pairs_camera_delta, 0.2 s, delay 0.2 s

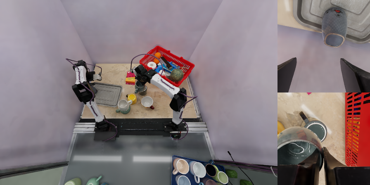R 36 -97 919, -19 -7 98, 69 -72 8, 8. L -492 -100 995, -6 38 92, 16 92 -37, 86. Camera 969, 0 -48 -88

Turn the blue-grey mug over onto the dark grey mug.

R: position x=+0 y=-3 z=+1 rotation rx=+0.6 ry=+0.2 rz=+0.4 grip=-8 | L: position x=+13 y=+30 z=-3 rotation rx=-6.8 ry=+2.9 rz=-1.6 grip=+1
